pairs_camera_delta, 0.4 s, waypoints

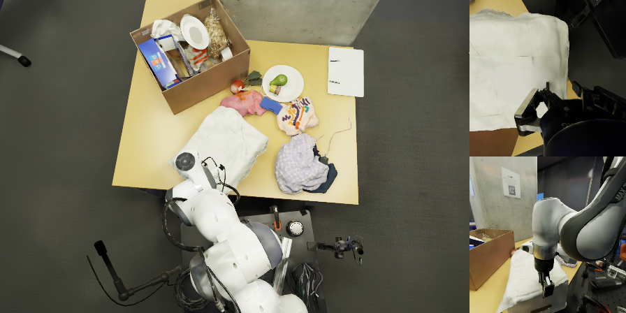R -169 102 1278, 0 25 97, -60 78 -20, 62. Camera 1428, 0 -25 -97

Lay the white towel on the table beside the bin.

position x=+2 y=+1 z=-9 rotation rx=-0.6 ry=+0.3 rz=+0.0 grip=-61
